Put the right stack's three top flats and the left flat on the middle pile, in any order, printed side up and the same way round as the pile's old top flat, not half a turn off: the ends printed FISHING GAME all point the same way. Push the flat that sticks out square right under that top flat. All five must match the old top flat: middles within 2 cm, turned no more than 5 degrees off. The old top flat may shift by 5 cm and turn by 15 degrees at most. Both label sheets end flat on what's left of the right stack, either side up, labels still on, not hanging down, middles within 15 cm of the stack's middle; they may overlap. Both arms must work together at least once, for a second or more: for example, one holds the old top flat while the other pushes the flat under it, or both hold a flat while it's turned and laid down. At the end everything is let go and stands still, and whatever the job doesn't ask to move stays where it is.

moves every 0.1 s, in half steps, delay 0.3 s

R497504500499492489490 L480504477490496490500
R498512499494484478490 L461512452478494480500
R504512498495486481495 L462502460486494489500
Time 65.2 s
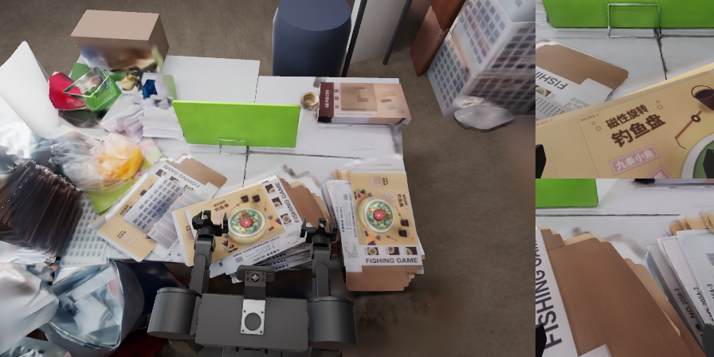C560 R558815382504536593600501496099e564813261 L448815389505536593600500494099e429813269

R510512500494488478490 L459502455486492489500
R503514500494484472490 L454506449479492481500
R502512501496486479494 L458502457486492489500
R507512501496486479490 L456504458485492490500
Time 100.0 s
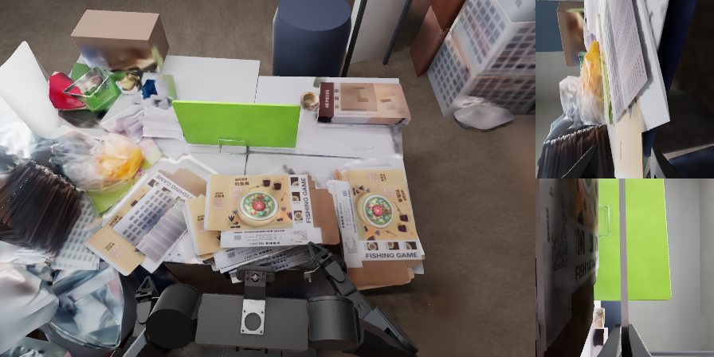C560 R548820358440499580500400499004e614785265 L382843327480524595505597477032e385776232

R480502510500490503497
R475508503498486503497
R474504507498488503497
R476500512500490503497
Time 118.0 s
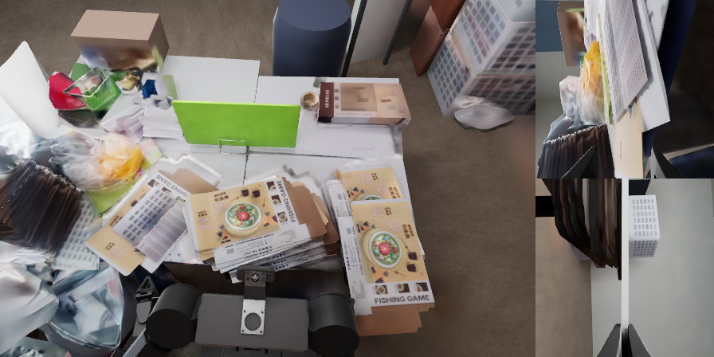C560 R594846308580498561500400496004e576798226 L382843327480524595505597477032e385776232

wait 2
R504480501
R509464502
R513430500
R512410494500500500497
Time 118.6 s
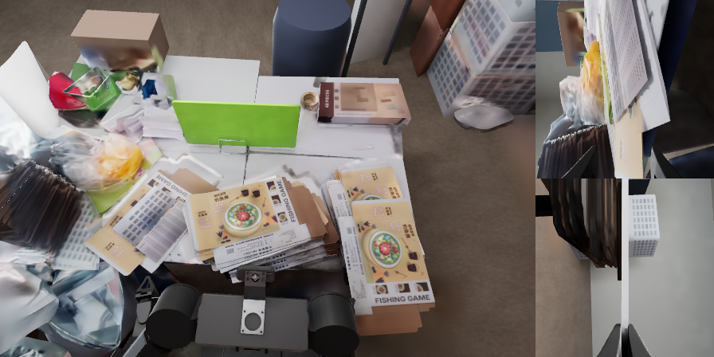C560 R595845308580498560500400496004e577797225 L382843327480524595505597477032e385776232

R504388498
R498376506506498499497
R483394515506488499497
R474416523507480501497
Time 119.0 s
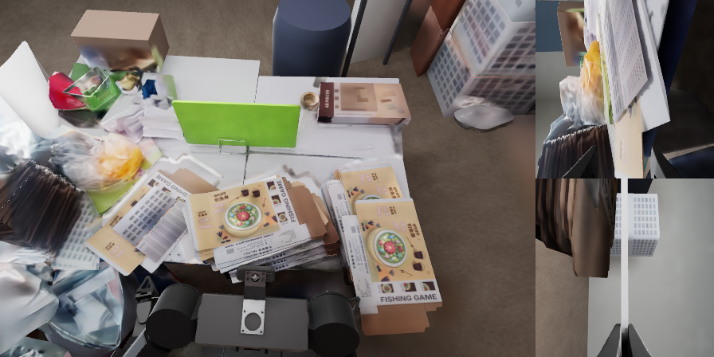C560 R598835308580500560499400501004e581792220 L382843327480524595505597477032e385776232

R464454533504472501497
R455478538503464502497
R448494541500460503497
R450494537500462503497
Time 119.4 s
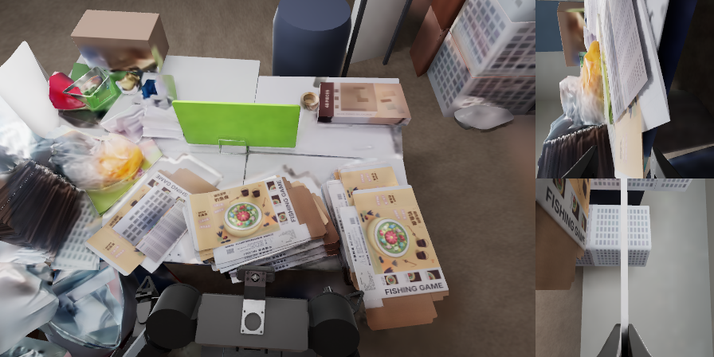C560 R596819311575498566497400500004e587785216 L382843327480524595505597477032e385776232

R450492542502462501497
R450488545503462502497
R451490546503462502497
R451490543502462501497
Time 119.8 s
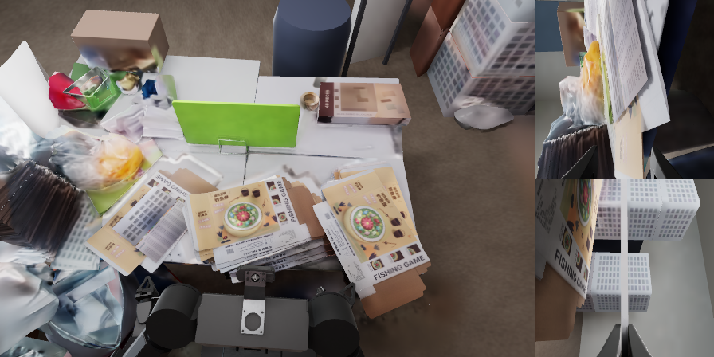C560 R588818319555499584498400500004e594782219 L382843327480524595505597477032e385776232

R450492542502460501497
R451494540502462501497
R454498540502462501497
R454500540502462501497
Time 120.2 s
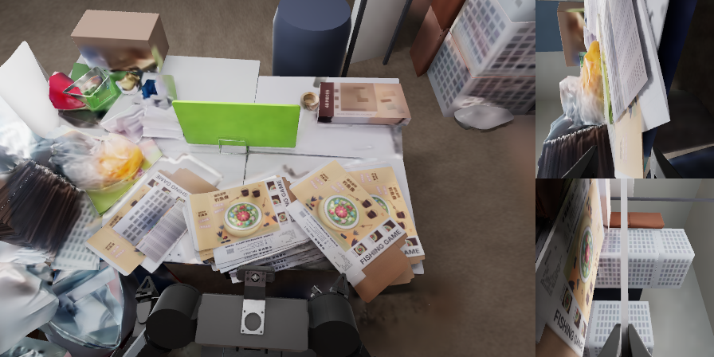C560 R579817328530499595499400500004e602781226 L382843327480524595505597477032e385776232

R455500538502462501497
R455500538502464501497
R454500540502462501497
R454502540502462501497
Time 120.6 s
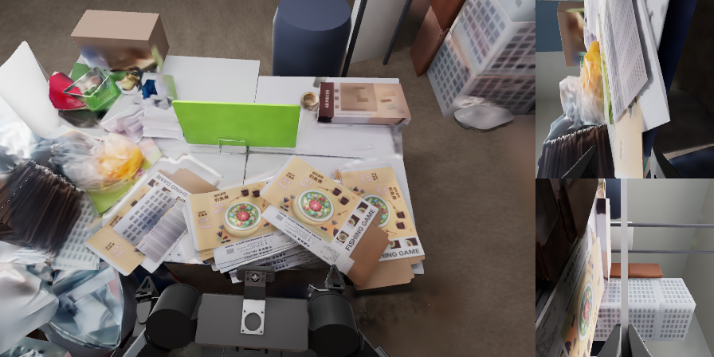C560 R570817336503499600499400500004e609780236 L382843327480524595505597477032e385776232

R455502538501464498497
R456502537500464500497
R453502537502462501497
R455504538502464501497
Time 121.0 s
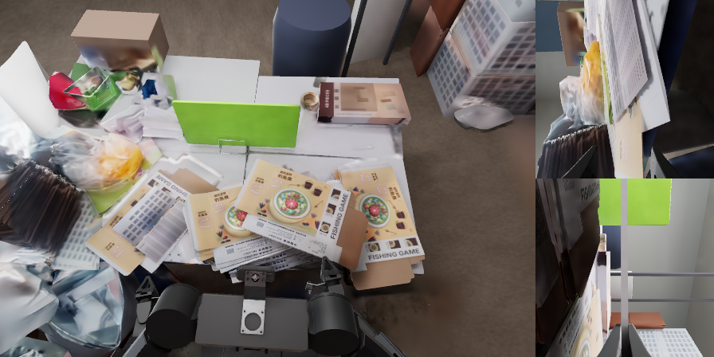C560 R561818344476499597500400499004e614780247 L382843327480524595505597477032e385776232

R456506540502464501497
R456506537500464500497
R474504523500480500497
R478504521500482500497
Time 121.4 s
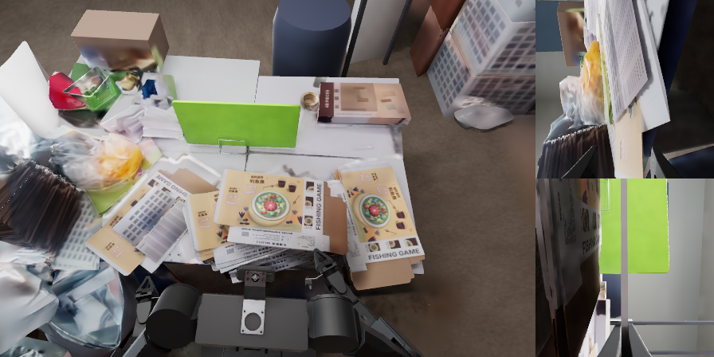C560 R553818352451499587500400499004e616781258 L382843327480524595505597477032e385776232

R469506517499476502497
R467502525502478501497
R479498517502490504497
R479502511500490503497
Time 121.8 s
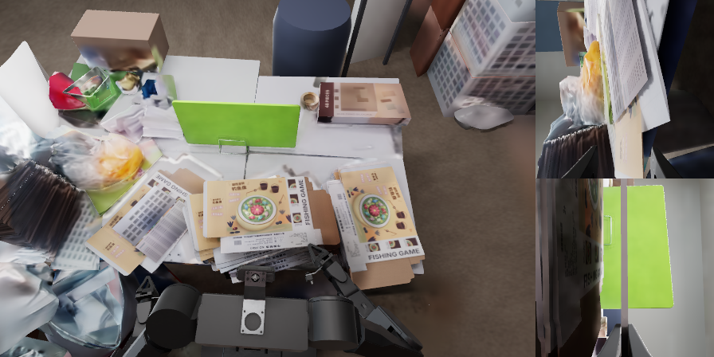C560 R548819356437500578500400500004e616782265 L382843327480524595505597477032e385776232

R471506505499488504497
R470500509501488506497
R471498511501490506497
R470498509499490504497
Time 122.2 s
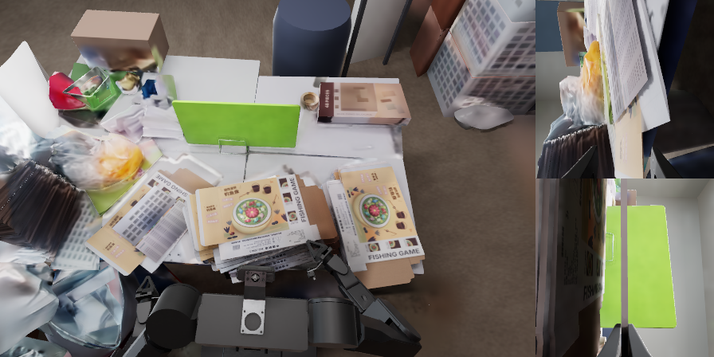C560 R546820360429501570498400499004e616782271 L382843327480524595505597477032e385776232

R468500508499490504497
R468498508501488506497
R474500505501492506497
R478500503501498506497
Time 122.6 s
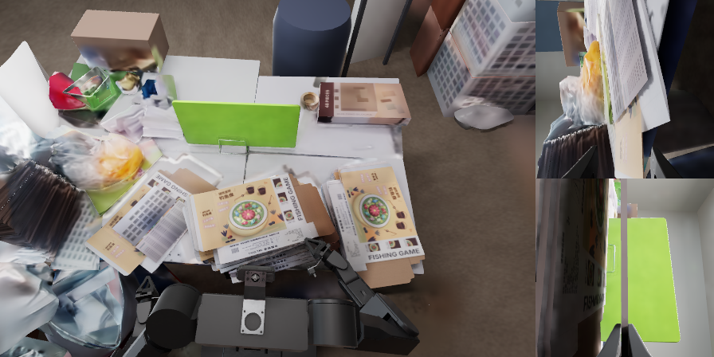C560 R544820363424502565498400500004e616783275 L382843327480524595505597477032e385776232

R480500497
R478498496501498506497
R477496494501498506497
R478498496501498506497
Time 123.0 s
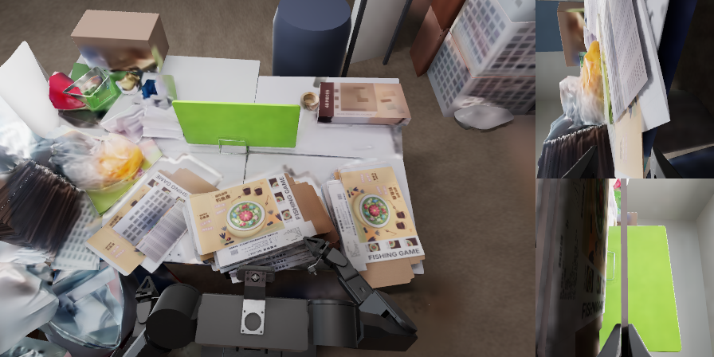C560 R543821364421502561498400500004e615783277 L382843327480524595505597477032e385776232

R481498495
R490498497
R496498499
R496498499
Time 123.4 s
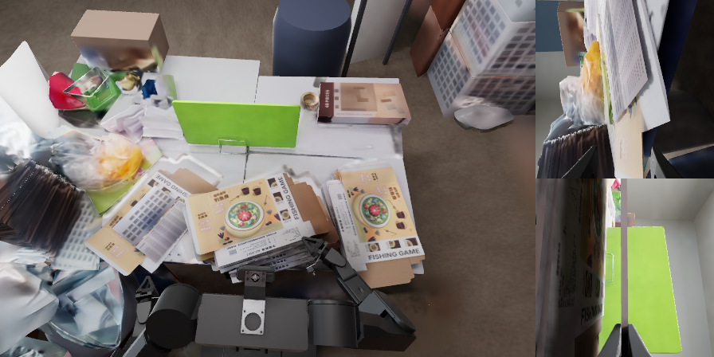C560 R541821364421500561499400499004e614784278 L382843327480524595505597477032e385776232

R496498499
R496498499
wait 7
R501512496497502498497
R503526492495504496497
R503534490494504495497
R504544485493504492497
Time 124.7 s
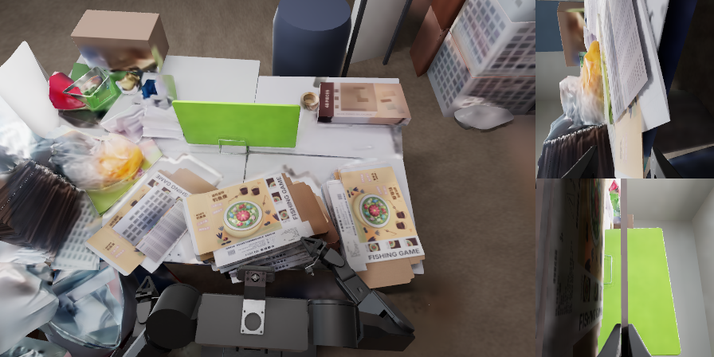C560 R540820364421500561500400500004e614785278 L382843327480524595505597477032e385776232

R506532489485502483522
R507514495478502476522
R502492494481498472531
R509484502485496470516
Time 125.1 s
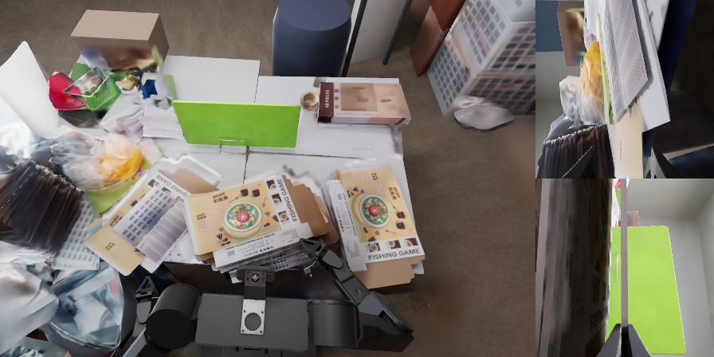C560 R540823363422502562498400500004e613786277 L382843327480524595505597477032e385776232

R506492505484496472514
R504500501481498472507
R507502501479498471510
R507502501482498471507
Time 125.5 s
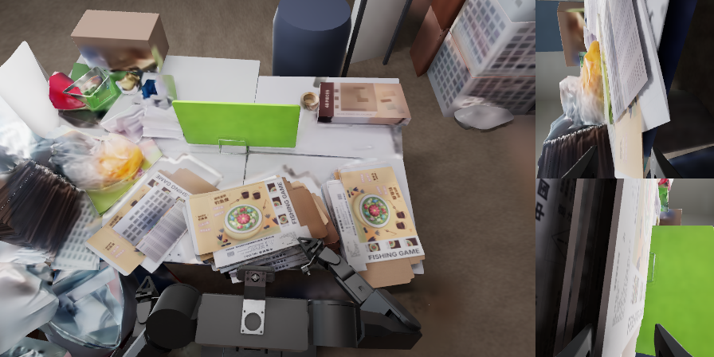C560 R538826363425528561480404519039e618780279 L382843327480524595505597477032e385776232

R530496488492500484500
R550496468
R575508452495502493500
R580512453493504492500
